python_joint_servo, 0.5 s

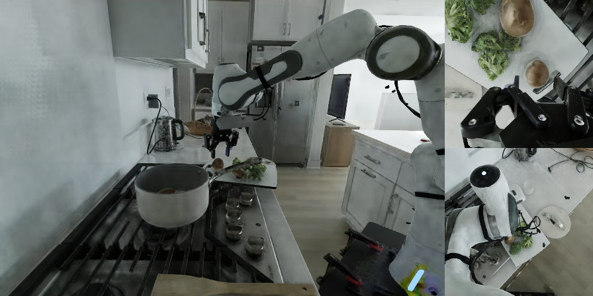R joints 36 22 -25 -98 5 123 28, 658 155 121, 10 -5 -99, 31 95 -2, 58. Camera 51 754 421, 67 -68 -30, -70 -71 2
arm.servo_j([0.637, 0.381, -0.436, -1.711, 0.081, 2.151, 0.490])
arm.gripper.move(0.058)

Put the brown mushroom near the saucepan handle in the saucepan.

arm.servo_j([0.599, 0.461, -0.407, -1.713, 0.142, 2.229, 0.434])
arm.gripper.move(0.059)
